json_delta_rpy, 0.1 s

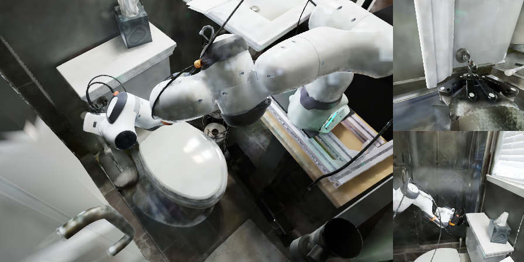R 664 -469 317, 18 -85 -49, -16 46 -87, 0. Camera 601 274 1161, -26 -46 -85, -87 48 0

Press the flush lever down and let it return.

{"arm": {"position": {"x": 0.0, "y": 0.3, "z": 0.0}}}
